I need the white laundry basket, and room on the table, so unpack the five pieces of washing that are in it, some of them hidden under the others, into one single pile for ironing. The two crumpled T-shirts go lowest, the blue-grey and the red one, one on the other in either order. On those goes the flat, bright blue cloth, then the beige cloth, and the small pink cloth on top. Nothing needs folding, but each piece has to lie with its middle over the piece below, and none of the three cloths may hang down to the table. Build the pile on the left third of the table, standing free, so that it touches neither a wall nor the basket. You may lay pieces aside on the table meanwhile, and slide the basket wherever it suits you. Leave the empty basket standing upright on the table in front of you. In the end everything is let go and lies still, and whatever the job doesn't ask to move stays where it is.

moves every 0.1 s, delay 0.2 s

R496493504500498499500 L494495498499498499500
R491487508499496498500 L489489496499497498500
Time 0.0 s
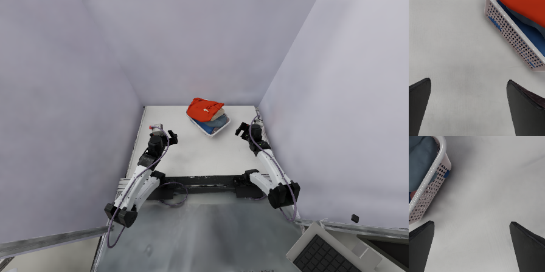C559 R576690375504552586593530477088 L449681361509531594596471501089

R482472516499492497500 L478477491498494497500
R474456524500488495500 L470462488498492495500
R465439531501484493500 L461445483498489493500
R461433534500481491500 L456440478497488491500
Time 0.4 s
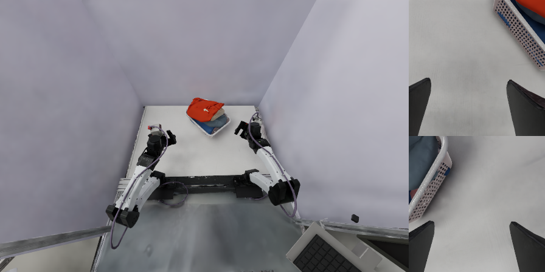C559 R573688377502554584594528479088 L444682359504536593596472507089

R457433535498479489500 L453441474494488490500
R455436535497477488500 L454446471491490490500
R450447536495476487495 L458451472489493489500
R446457537494475486495 L463453472489495489500
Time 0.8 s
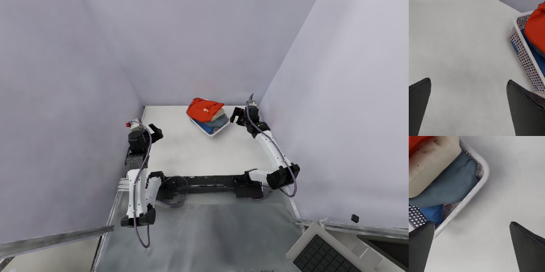C559 R560667391491553584597523496088 L425661354485535592589464528089

R441474540493475486482 L471455474490498489500
R438487542493475486485 L477456476492500489500
R440500541498477488477 L486464480494502491500
R442506539503478490486 L491472482495502492500
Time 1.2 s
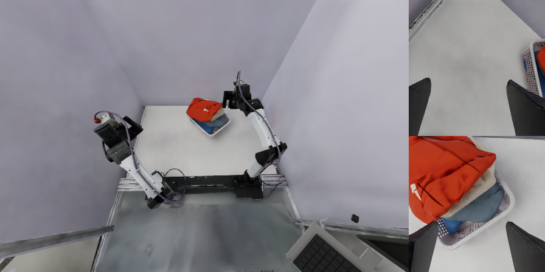C559 R542651407477556580597513518075 L405644346471546584577459549089

R453507529507481493483 L501482486496504493500
R459498526512484496492 L506485489498504496500
R471493518512488498492 L511490493500504498500
R477484516514491501500 L512494496501504499500
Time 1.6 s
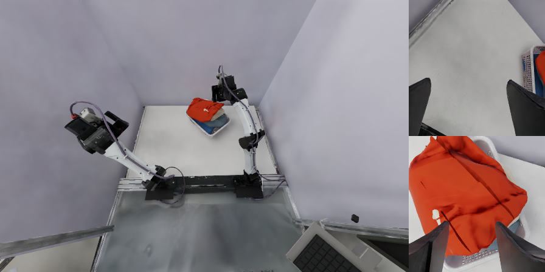C559 R524654421467557575593505537052 L397636342471553580571457555089

R484480513512493502500 L511494497501504500500
R488482509510495502500 L508493498502503501500
R492486505507496501500 L507492499502503501500
R493488505506497501500 L506492500503503502500
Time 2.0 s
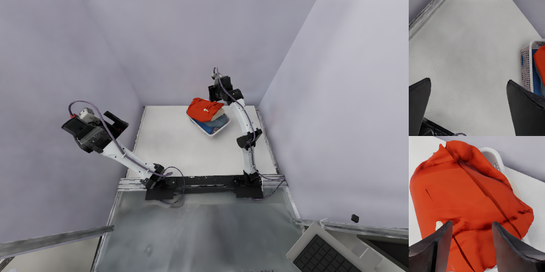C559 R519655425462553576590501544047 L398636341474556579571455555089

R493490504505498501500 L505492500503503502500
R494490504505498501500 L503495500
R494490503505498501500 L502496500
R495492502504499501500 L502498500
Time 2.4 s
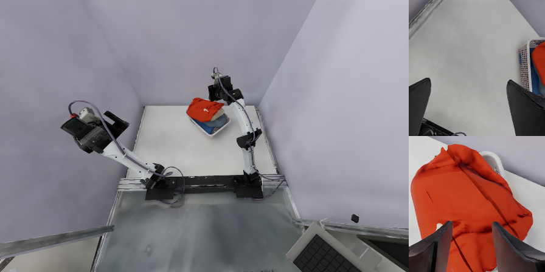C559 R518654425461552576589501545047 L399635341475554580572455553089

R497494501
R499497500
hold
R502500499
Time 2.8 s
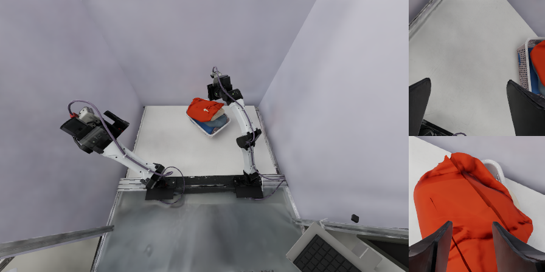C559 R517652426459548578589500546047 L399634341476553581573455551089

R502500499
R502500499
R502501498
R502501498
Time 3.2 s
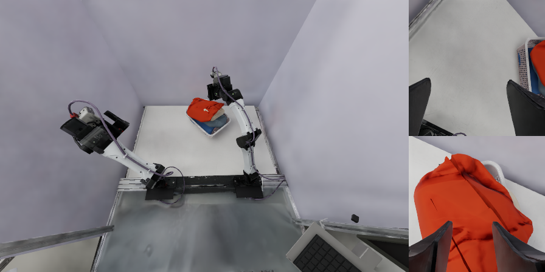C559 R517652426459548578589500546047 L399634341475553581573455551089

R501501498
R502495497
R502491497
R502492497
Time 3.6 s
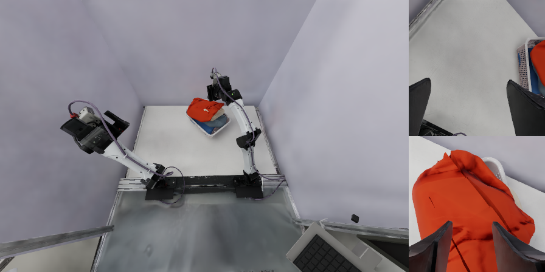C559 R516654427460550577589500546047 L400634341475553581573455551089

R497498500502501499500
R492505503502503497500
R482520509503505493500
R475535515504508489500
R472546521504510487494
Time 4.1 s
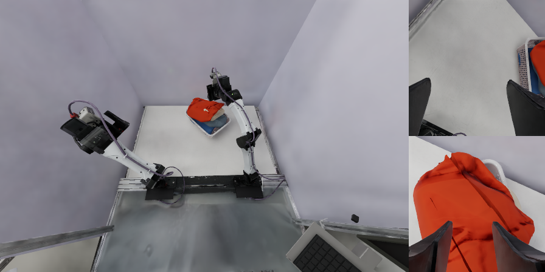C559 R516653426460548578589499546047 L400634341475553581573455551089

R474556526503511485494
R483555527501511486495
R492546524501510488500
R500526517502508492500
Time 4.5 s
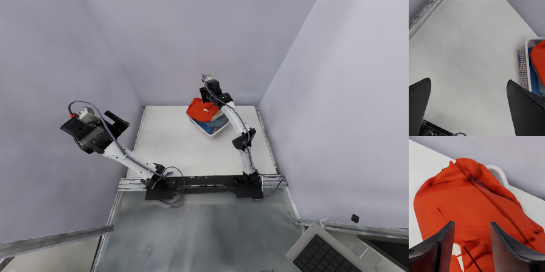C559 R505659428467547582590489542041 L400634341475553581573455551089

R504510512503506496500
R503505510503504498500
R502507508501503498500
R502509506500503497500
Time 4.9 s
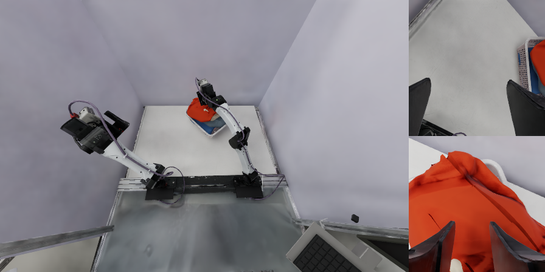C559 R504667431475548584591483538041 L400634341476553581573455551089

R502510506500503497500
R502512505499502497500
R500517504498501497500
R499515503498501497500
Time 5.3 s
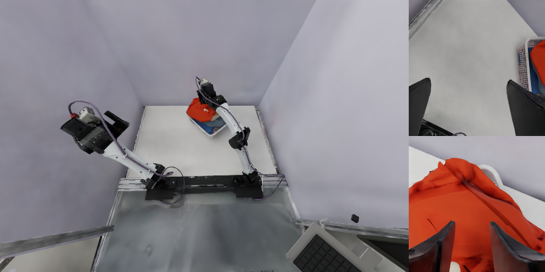C559 R505664432476546586592482535041 L400634341476553581573455551089

R499511502
R499507501
hold
R499496498
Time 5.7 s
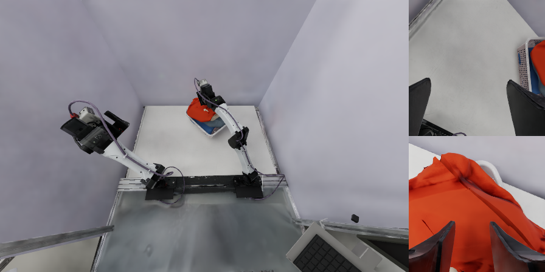C559 R505669433479548585592480534041 L399634341475553581573455552089

R500495498
R500495498
R500495498
R501495498
R501495498
R500495498
R501495499
R501496499
R503504497497501501500
R504513494494503501500
R505520491493503500500
R506525489493503500500
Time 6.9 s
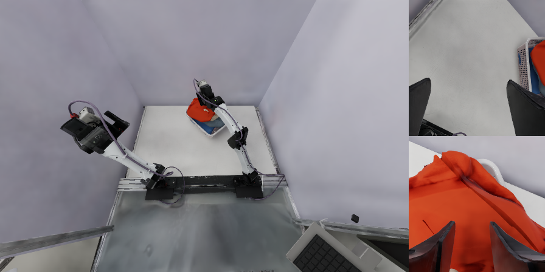C559 R504670433479549585592480535041 L399634340475553581573455552089

R506522488495503501500
R503507491500502504500
R502498496502502505495
R500492501503502505495
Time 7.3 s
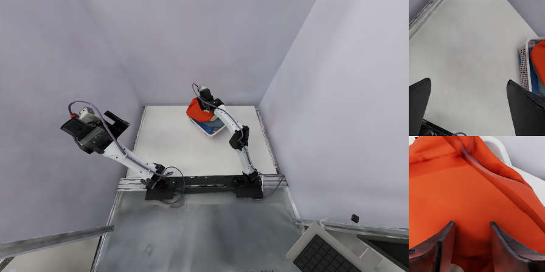C559 R506680429482557580591479536041 L399634340475553581573455552089

R498491503503502505479
R499493502502502504482
R499493502502502504470
R500495501502502504482
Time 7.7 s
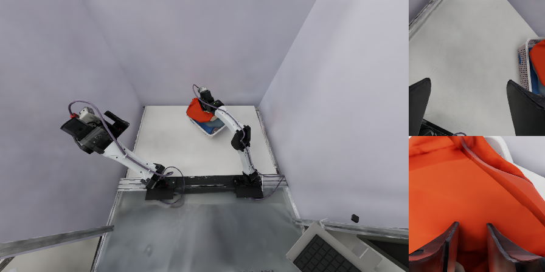C559 R507681428481557580591479536025 L399634340475553581573455552089

R500495501501502504491
R500495501501502504500
R500494501501502503500
R500494501501502503500
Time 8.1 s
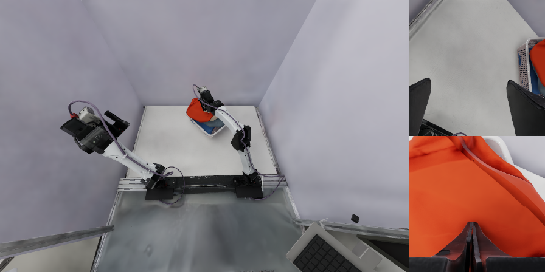C559 R506681428481556581591480535000 L399634341475553581573455552089

R500495501
R500495501
R500495501
R501495501
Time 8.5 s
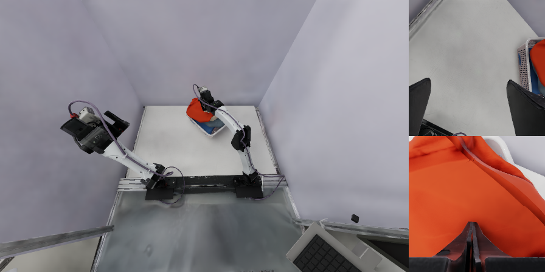C559 R506681428481556581592482534000 L399634341475553581573455552089

R501496501
R501496501
R501496501
R500496501
R500497501
R500496500
R500497501
R500497501
R500497500
R500497500
R500497500
R500498501
hold
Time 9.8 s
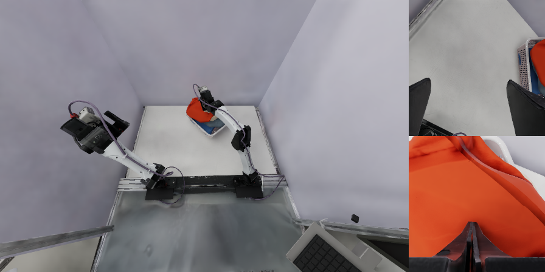C559 R506680428481555581593482533000 L399634341475553581573455552089

hold
hold
hold
hold
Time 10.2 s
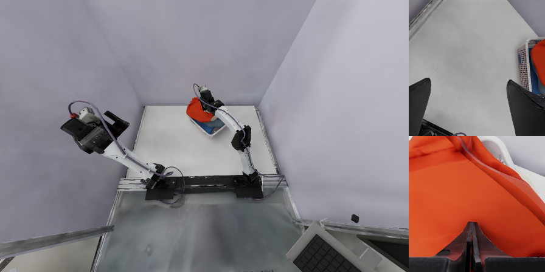C559 R506680428481555581593482533000 L399634341475553581573455552089

hold
hold
hold
R499496502500499499514
R498491504499500499514
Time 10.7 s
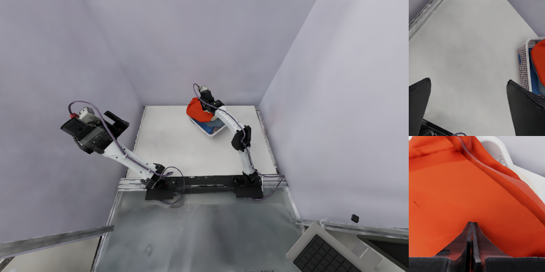C559 R506679429481555582593482533000 L399634341475553581573455552089

R497491506499500499528
R496509507495500496517
R496547506488500492519
R495572506484500489508
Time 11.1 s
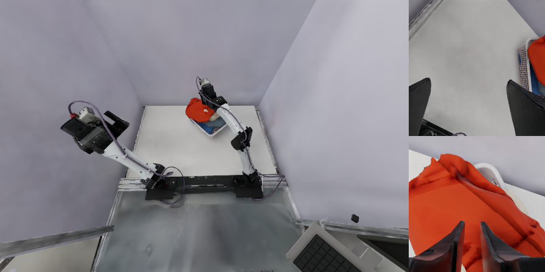C559 R505661430477543587594487531024 L399634341475553581573455552089

R497583502481500487508
R499576500483500488500
R500570498484500490500
R501567497485500491500
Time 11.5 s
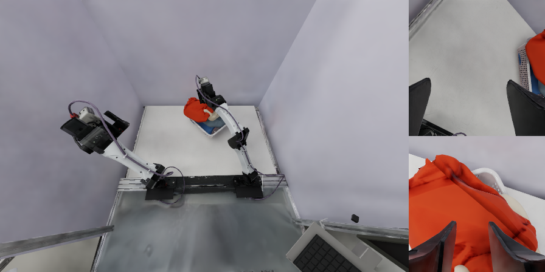C559 R503664432477545587594486532039 L399634341475553581573455552089

R501564497486500491500
R500553497489500493500
R500538497492500495500
R500533498493500496500
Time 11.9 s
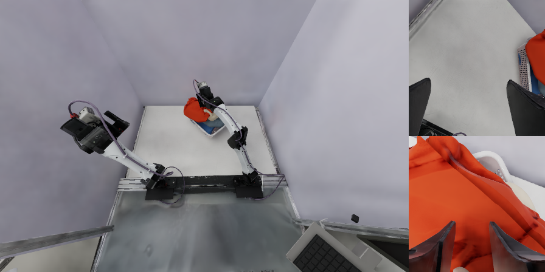C559 R504674432480552583593483533040 L399634341475553581573455552089

R501528497494500497500
R501526497494500497500
R501527496493500496500
R502522496494500497500
